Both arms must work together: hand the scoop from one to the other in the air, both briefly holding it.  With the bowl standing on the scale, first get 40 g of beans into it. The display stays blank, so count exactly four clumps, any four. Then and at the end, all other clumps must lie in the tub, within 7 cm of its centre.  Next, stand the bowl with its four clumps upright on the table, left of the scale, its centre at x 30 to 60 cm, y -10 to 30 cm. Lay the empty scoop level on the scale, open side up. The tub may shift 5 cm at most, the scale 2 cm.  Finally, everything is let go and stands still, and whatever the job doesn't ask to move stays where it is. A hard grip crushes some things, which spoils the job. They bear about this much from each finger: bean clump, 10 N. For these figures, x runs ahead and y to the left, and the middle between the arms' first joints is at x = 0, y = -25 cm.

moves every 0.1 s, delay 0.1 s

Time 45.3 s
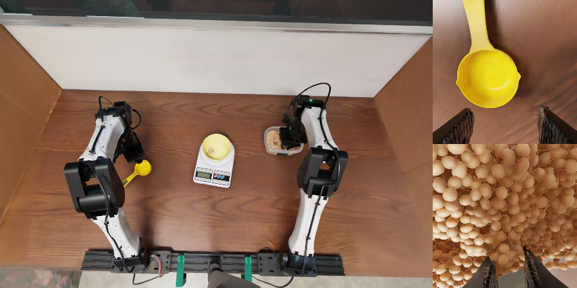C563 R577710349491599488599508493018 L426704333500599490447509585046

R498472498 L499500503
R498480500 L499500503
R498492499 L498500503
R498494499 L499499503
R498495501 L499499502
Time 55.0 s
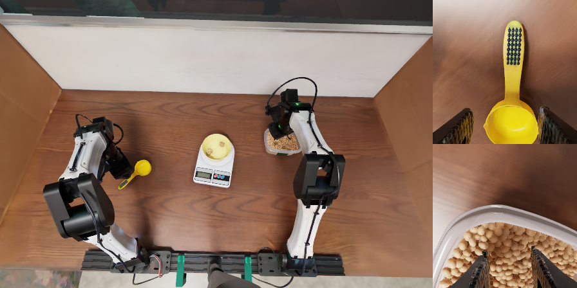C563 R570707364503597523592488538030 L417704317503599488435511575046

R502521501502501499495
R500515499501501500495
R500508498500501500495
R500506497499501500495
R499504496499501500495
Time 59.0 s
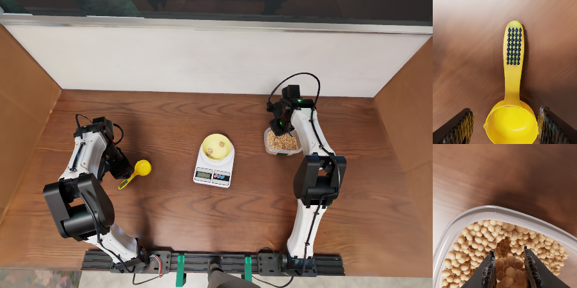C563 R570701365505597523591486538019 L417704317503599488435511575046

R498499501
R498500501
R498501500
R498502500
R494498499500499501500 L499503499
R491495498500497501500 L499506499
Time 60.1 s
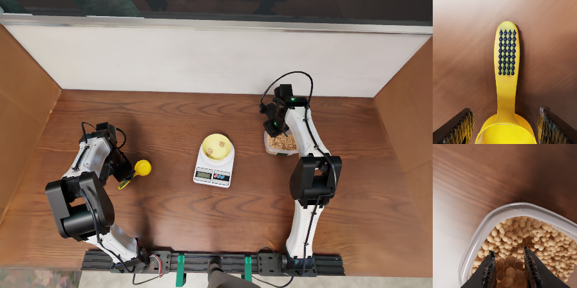C563 R561700361503598519587488548019 L416712318501600493435506576046

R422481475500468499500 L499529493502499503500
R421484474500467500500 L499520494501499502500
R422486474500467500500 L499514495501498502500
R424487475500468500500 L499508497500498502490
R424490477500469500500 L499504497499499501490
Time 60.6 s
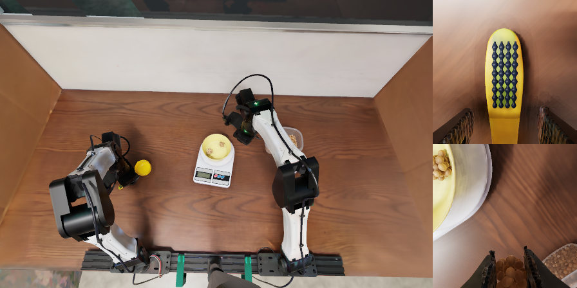C563 R529697352498599514560491579019 L416722317499600498435500576043

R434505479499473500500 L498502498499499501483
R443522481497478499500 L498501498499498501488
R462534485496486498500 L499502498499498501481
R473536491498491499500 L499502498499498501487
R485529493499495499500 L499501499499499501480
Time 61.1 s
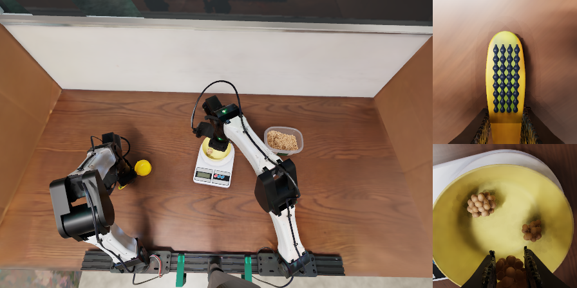C563 R506699346494599513535490593019 L416722317499600498435500576020

R493527490497497498500 L498501499499499501481
R496519490497497498514 L498498502500498501481
R497512491497497498510 L497495505
R498498492497497498500 L497486507
R499487493497498499500 L496478511
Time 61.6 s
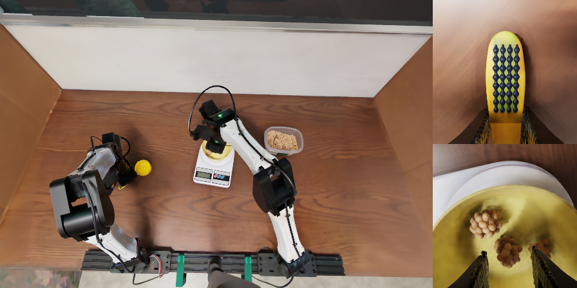C563 R504703346494599513534490594030 L416722316499600497435501576020

R507474500 L499466509501498501490
R516468507 L503458505
R536476512500498500500 L510451499504499501490
R554484518499498499500 L514447496506499502490
R568492518498498498500 L514452496506498502490
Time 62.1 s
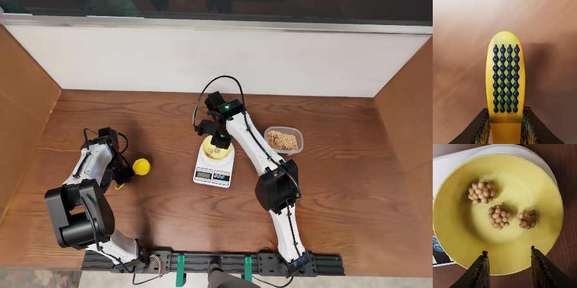C563 R512694346495599509534493594030 L419709313500600494435505576020

R571494518498498498500 L512459498506498502490
R571497515497497498500 L507473503504497501490
R571499514497496498500 L504483505503497501490
R568503516497496498500 L501490507503497501490
R566510515496496498500 L501492506502498501490
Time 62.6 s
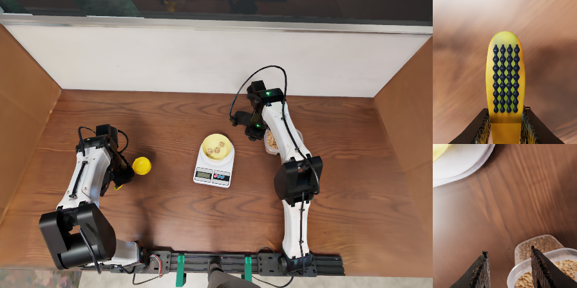C563 R544692354499600505539495592030 L423698310499600497435501576020

R557518512495495498500 L500492506502498501490
R550520510496494498500 L500492506
R535519507497494499500 L500492506
R524518505498494499500 L500492507
R512514503499495499500 L500492507
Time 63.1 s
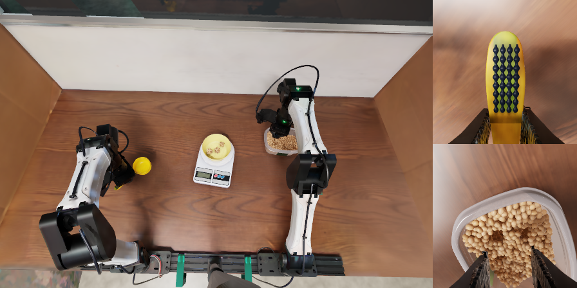C563 R567697358500600501540499592030 L423698310499600497435501576020

R505512501499496499500 L500492507503499501490
R502511499498497499500 L499493507
R502511496497498499500 L499493507
R502511496497498499500 L500493506
R502511496497498499500 L500493506
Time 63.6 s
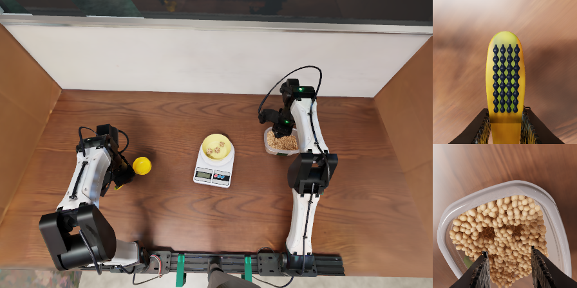C563 R568698360500600503537497593030 L423698310499600497435501576020

R502510496497498499500 L499493506
R502510496497498499500 L499494506
R502510496497498499500 L499494507
R502510497497498499500 L500494506
R502510496497498499500 L500494506
R502509497497499499500 L500494506
R502509497 L500494506
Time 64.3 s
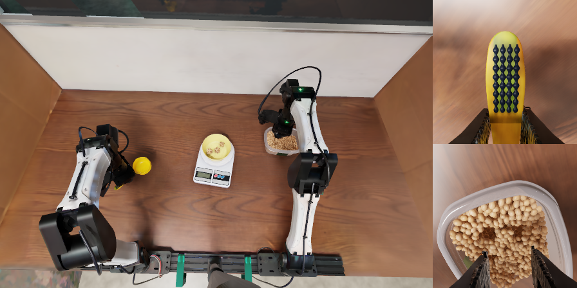C563 R568699359500600502536498593030 L423698310499600497435501576020

R502508498 L500494506
R502507498 L500494506
R502506498 L499494506
R502505499 L499495505
R502505499 L499497502
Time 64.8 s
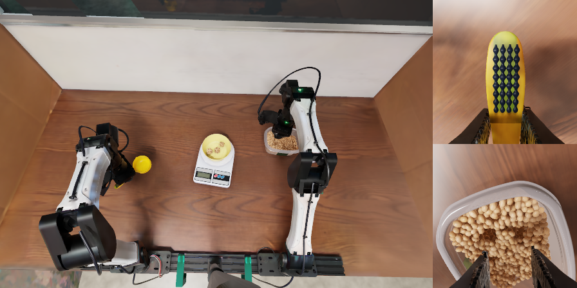C563 R568699359500600501536499593030 L423697311498600499434500575020

R502505499 L499498502
R501505499 L499498501
R502505499 L499498501
R501504499 L499498501
R501504499 L499498501
R501504499 L499498501
R501504499 L499498501
R501504498
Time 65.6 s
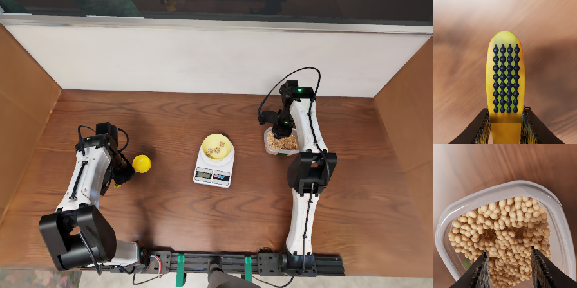C563 R568700359500600501536499593030 L423696311498600500434499575020

R501504498
R501504498
R501504498
R501506497
R501509497498501499500
R502520495496501499500
R503529493495502498500
R504536492495501497500
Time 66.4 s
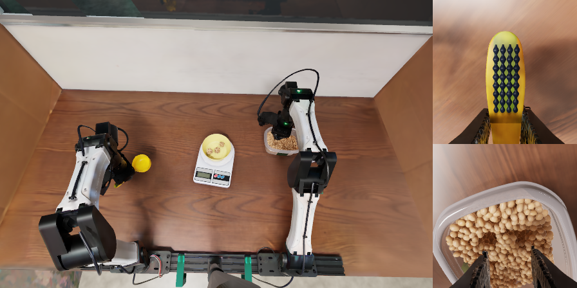C563 R569703359501600500536500593030 L423696311498600500434499575020

R505537492495501497500
R505528493497501497495
R504521494497501497495
R503513495498501498495
R502508497499501499495
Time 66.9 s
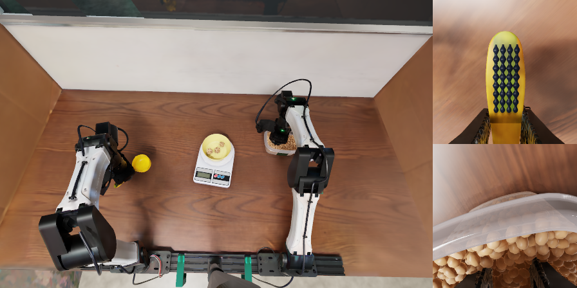C563 R569713357502600497536502593024 L423696311498600500434499575020

R502507497499501499495
R502506497499501498495
R503506497499501498495
R502505497499501498495
R502501501500501498495
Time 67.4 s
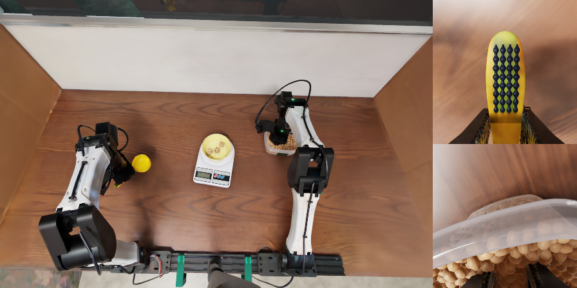C563 R569714357501600496536503593019 L423696311498600500434499575020

R502497504502501499509
R501487508504501499500
R500477511505501500500
R500467508504501500500
R499463502
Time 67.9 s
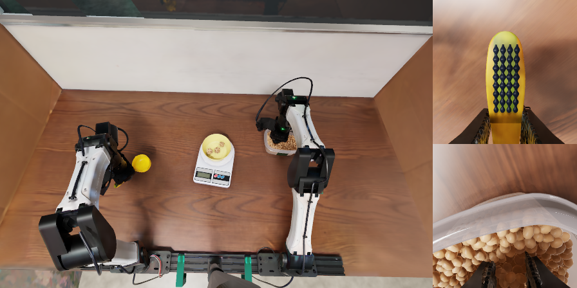C563 R569710359502600499536500593019 L423696311498600500434499575020

R499472499
R499481499
R499489499
R500491500
R500491501
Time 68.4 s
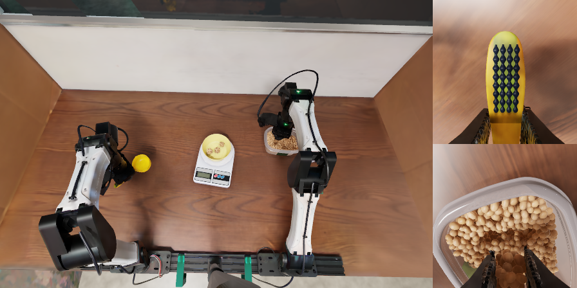C563 R569702358502600499536500593019 L423696311498600500434499575020

R499491502
R499492502
R499492502
R499493501
R499493501
R500493501
R500493501
R499493501
R499493501
R499493501
R499493501
R500493501
R500493501
R499493501
R499493501
R500493501
R499493501
R499493501
R500493501
R500493501
R500493501
R499493501
R496490500
R492487500501502500500
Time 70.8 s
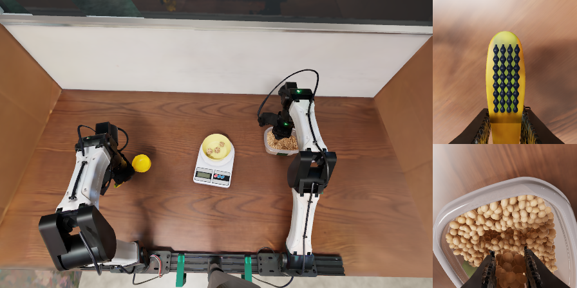C563 R569702358502600499537500593019 L423696311498600500434499575020

R478481498502503501500
R467478498504504502500
R446483492504505503500
R431481488505506504500
R420481484506509506500
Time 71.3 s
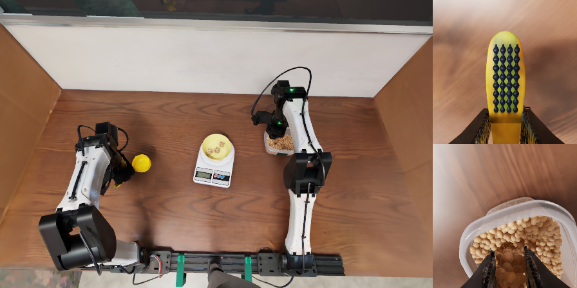C563 R560699357502600499540500592019 L423696311498600500434499575020

R416483483507511507500
R416488482506512507500
R417491480505513507500
R420494481505513507500
R423495481505513507500
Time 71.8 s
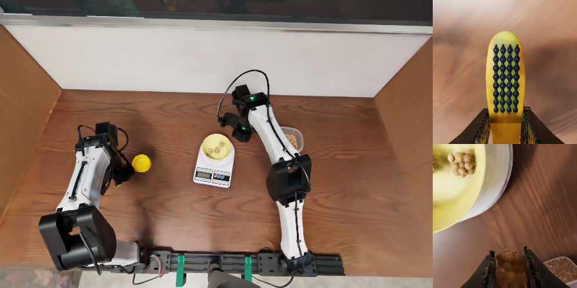C563 R526697353497600508547495588019 L423696311498600500434499575020

R436502483504512506500
R448512485503510505500
R467522489501508503500
R481528490499506501500
R491523493498504500500
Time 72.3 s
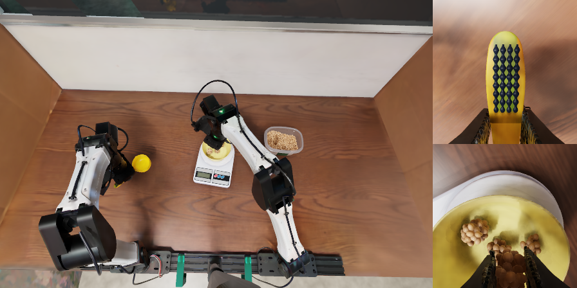C563 R503701349491599515555492583019 L423696311498600500434499575020

R495518493498503499500
R496508494499501499514 L501500501
R496502493498500498511 L502500501500501500490
R496486493 L512498503500508500490
R495471495500500500500 L521496505500516500490
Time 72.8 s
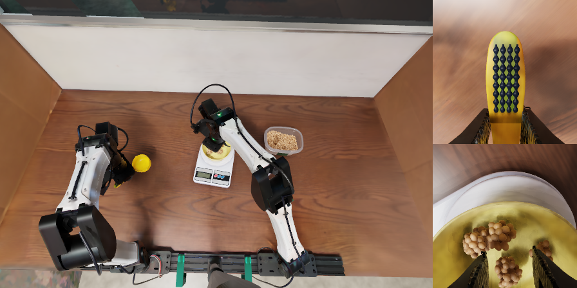C563 R503704348492599513558494581031 L423696311498600499434499575020

R498460492505499507506 L537493510500528500490
R503457484508499512506 L546490512500538500490
R517455464513499522525 L553489514500545500490
R525448451518498531522 L555491515499548500490
R536451438519498536532 L556494515498549500490
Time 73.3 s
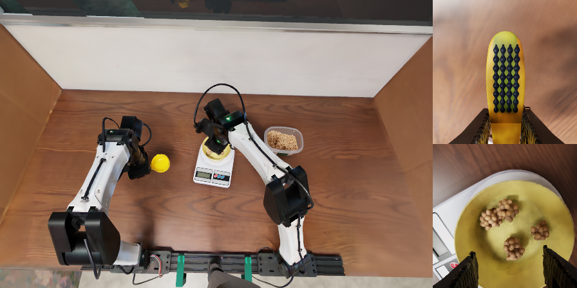C563 R505692342479595524559493580052 L441691315498600502470497595020

R537459433519496538523 L556497514497550500490
R530473435515494534527 L557498514497550500490
R524481440512492530516 L557497514497550500490
R512487455507492521508 L558499514497544500490
R505491466503492514500 L558501514497539500490
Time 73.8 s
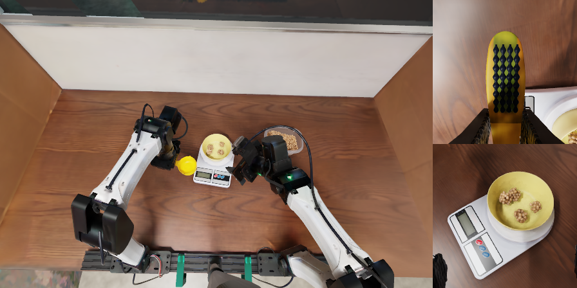C563 R522677321443566550563496577095 L465685322499600503532497595020

R497495480501493509500 L558505514497527500490
R497499487500495505500 L559508514497517500490
R497500491500496503500 L556510513497509500490
R498501493500497502500 L553511512497504500490
R499501493 L543511509
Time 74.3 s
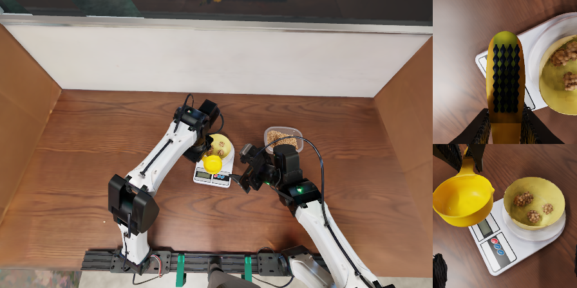C563 R522674315436560548560500580095 L490684327499600504559497580020

R499501493 L535511508497498500490
R499501494 L522511504497498501490
R499502494 L514512503498498501490
R499502494 L507512500497499501490
R499502494 L504512500497499501490
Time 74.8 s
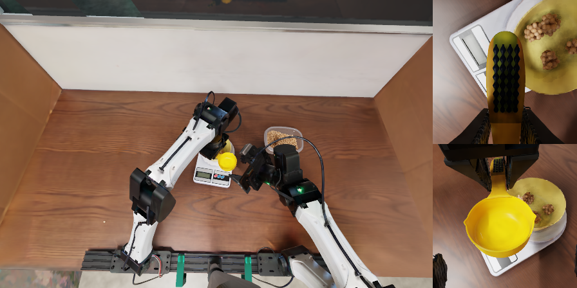C563 R522674315435559548560501580095 L500683330500600504559497580020

R499502494 L503513500497499501490
R499502494 L503513500497500501490
R499501495 L503513499496500502490
R499500497 L502513499496500502490
L503513500497500501490
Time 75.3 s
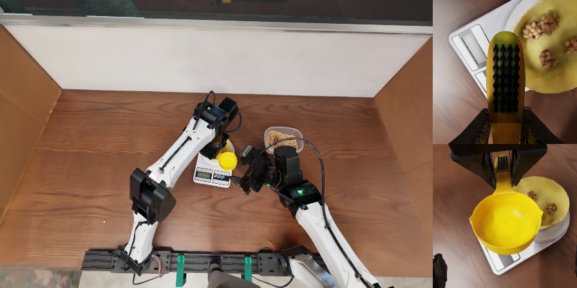C563 R522675314434559547559501581095 L500683330500600504559497581020

L503514499497500501490
L503514499496500501490
L502514498496500502490
L502514498496500502490
L503514499497500501490
L503514500497500501490
L502514498496500502490
L502514498496500502490
L503514499496500501490
L503514500497500501490
L503514499497500501490
L502514498496500502490
L502514498496500502490
L502514499496500501490
L503514499497500501490
L503514499497500501490
L502514498496500502490
L502514498496500502490
R497502502 L502511499497500501506
R494503504501500500500 L502508500
R488508509501501499500 L501504500499500500500
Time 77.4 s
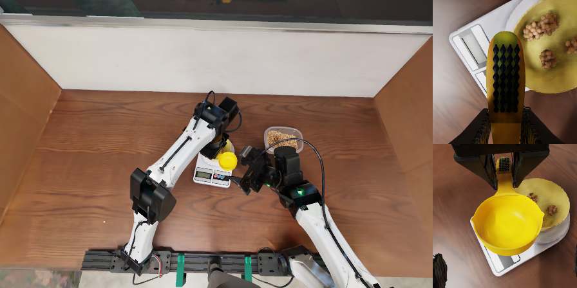C563 R522674314434558548559500581095 L500683330500600504559497581020

R482514513500501498500 L501501501
R480520514498502497500 L500502500500500500500
R482522514497503497500 L501502501
R487518511496503498495 L500503499
R491516508496503498495 L500503499
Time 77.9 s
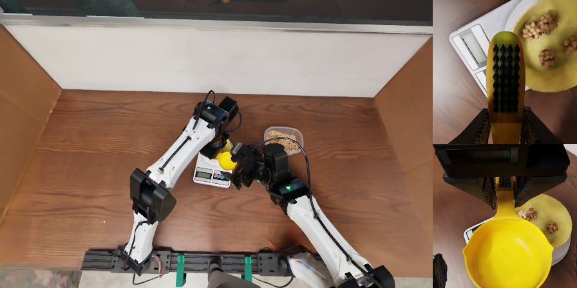C563 R515677319433555550557495582094 L500682330500600504559496581020

R494511505497503499492 L500503500
R495508504497502499492 L500503500
R497508502497502499492 L500503500
R497508502497502499492 L500503500
R497507501497502499492 L500503500
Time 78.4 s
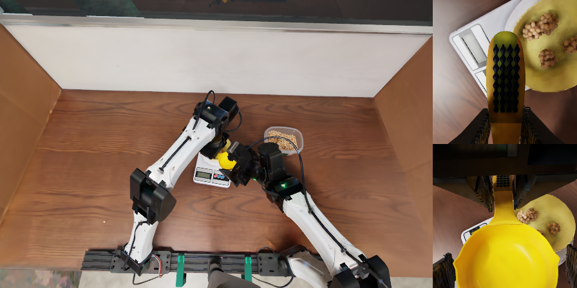C563 R513678321434556550558496581080 L500682330500600504559496581020

R497507501497502499492 L500503499
R497507501497502499492 L500503500
R497508501497501499492 L500503500
R498507502497501499492 L500503499
R499507502497502499492 L500503499
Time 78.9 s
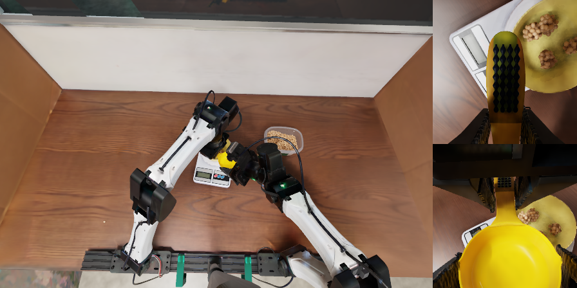C563 R513679321434556550558496581066 L500682330500600504559496581020

R499507502497502499492 L500503499
R499507502497502499495 L500503499
R499507502497502499495 L500503499
R499507502497502499506 L501503499
R499507502497502499500 L500503499
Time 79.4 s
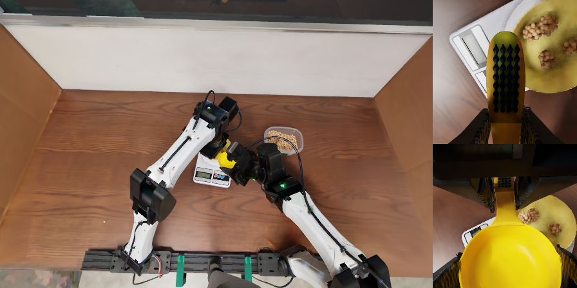C563 R513679321434556550558496581065 L500682330500600505559496581020

R499507502497502499500 L501503499
R499506501497501499500 L501503498
R500505500 L502503498
R501505500 L503503498
R501505500 L503503498
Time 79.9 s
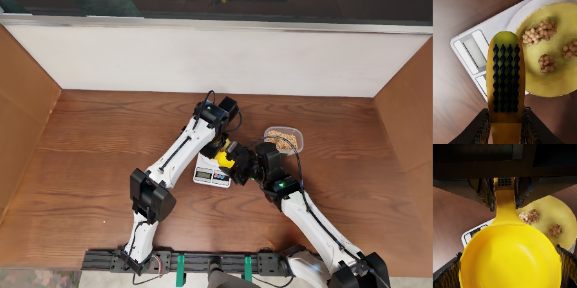C563 R512679321434556550558496581065 L499682330498600506559496581020

R501505500 L503503498
R501505500 L503503498
R501505500 L503503497
R501504500 L503503497
R501504500 L503503497
R501503500 L503502497
R501503500 L503502497
R501503500 L503501497498500498522
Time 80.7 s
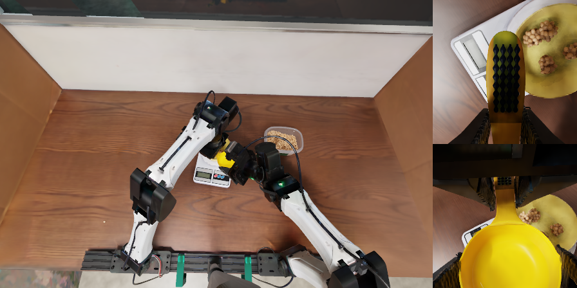C563 R512679321434557549558496581065 L499683331498600506559497581020

R501503500 L503500497498500498522
L502496498499500499513
R499491500503499501500 L500492499501500500500
R501491502504499502500 L499486502503501499500
R503492504504500502500 L498481503504502498500
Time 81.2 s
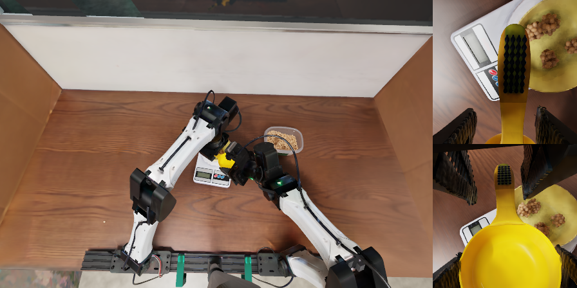C563 R513683321437560548560499580065 L500682330500600504559497581042

R510495514503502502500 L494481506505504497500
R517498522502504502500 L491484507506506496500
R526502534501506502500 L487489509506508495500
R529500542502507502500 L481496509506508496500
R527495543504505503500 L480511507504509497500
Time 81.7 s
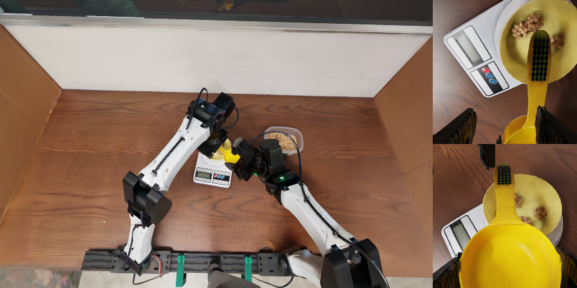C563 R520686328441561552567501575065 L499678332506599510562488578042

R524492540505504503500 L481521506503510498500
R518491531505501502500 L482529503502510498495
R512490524506499502500 L482534502502509498495
R506488516506497501500 L485530500502508499500
R503487511506497501500 L487525499501507499500
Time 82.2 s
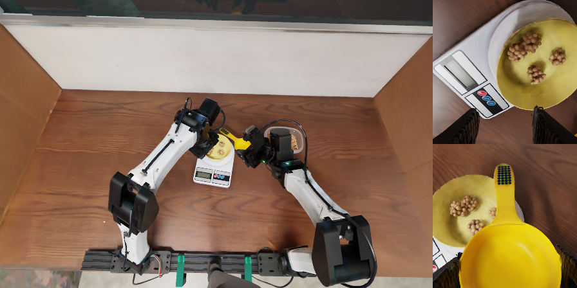C563 R529689341445561557573502568065 L494689335514598514567480571038

R501487508506496501500 L491514499501505500500
R501487506505497501500 L492507499500503500500
R500488506505497501500 L493501499
R500487506505497501500 L494499500
R500487506505497501500 L493499500
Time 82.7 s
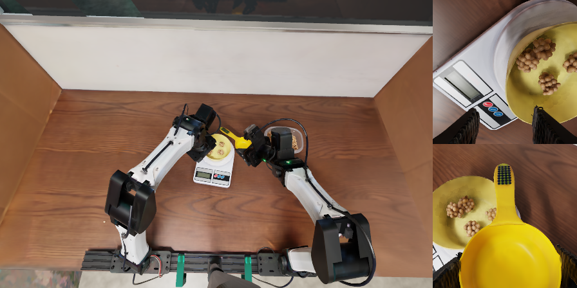C563 R529689341445561557573502568065 L493694335515598513570480569038

R500487506505497501500 L494499500
R500487506505497501500 L493499500
R500487506505497501500 L493499501
R500490505504497501500 L493499501
R500494503503498501500 L493499501
R500497501 L494499501
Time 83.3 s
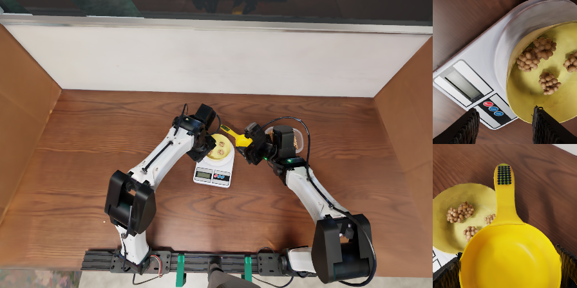C563 R530686343443558558572500570065 L493694335516598513570480569038

L494499501
L495499500
L495499500
L495499500
L495499501
L495499501
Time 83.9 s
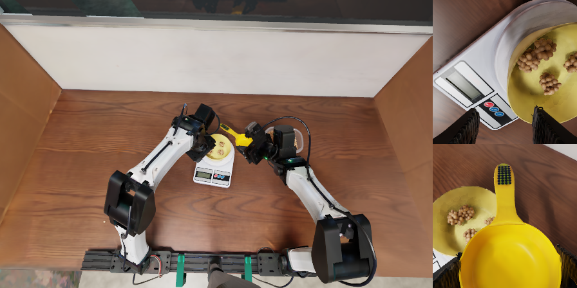C563 R529685343443557558571500570065 L493694335516598513570479568038

L495499501
L496499501
L496499500
L496499500
L496499500
L496499500
L496499500
L496499501
L497500501
L498501501
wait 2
L500504500
L502507500500501499500
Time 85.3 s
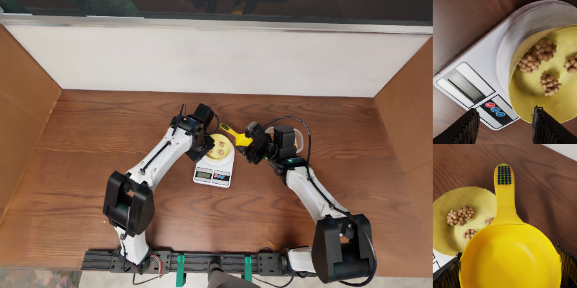C563 R529685343443557559571500570065 L492694335516598514570479568038

L504515501501501497500
L506522502502501496500
L507526502502500495500
L507527501502500495500
L505521500501500496495
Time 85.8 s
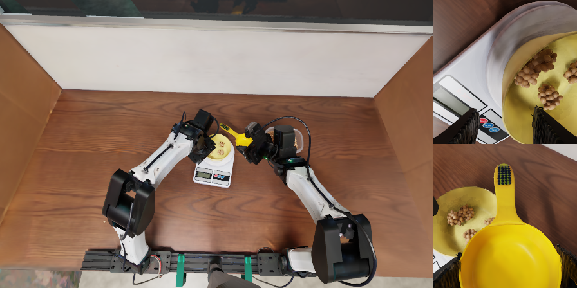C563 R529685343443557559571500570065 L494702337520596519570472566038

L503516499500499497495
L502509500500499498488
L501506499500499499488
L501504499499499499488
L501503499499499499490
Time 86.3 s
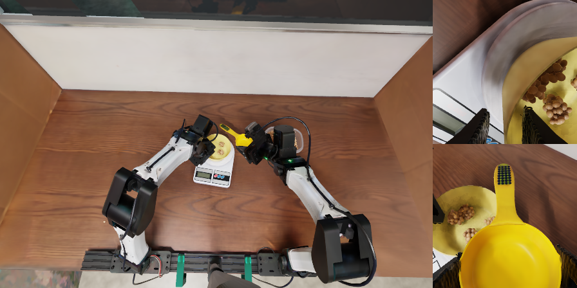C563 R530685343443557558571500570065 L495707337523595521569469565021

L501502500499499499490
L501502500499499499493
L501502500499499499495
L501503499
L501503499499499499495
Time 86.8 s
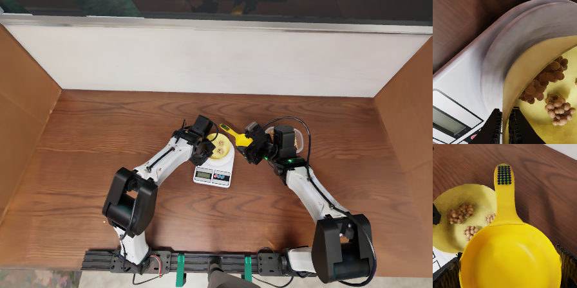C563 R530686343443557558571500570065 L495707338523595522569468565005

L501503499499499499496
L501503499
L501503499499499499504
L501503499
L501503499
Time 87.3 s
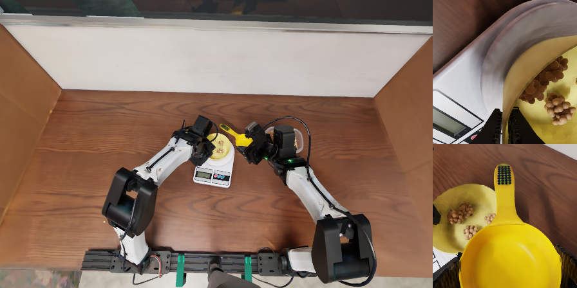C563 R530686343443557558571500570065 L495707338523595522569468565005

L501503499
L501503499
L501503499
L500503499
L500502499
L500502499
L500502499
L500502499
L500503499
L500502499
L500502499
L501502499
L500502499
L500502499
L500502499
L500502499
L501502499
L500502499
L500502499
L500502499
L500502499
L500500499
L500497499
L498490500
L495484500
L484479503
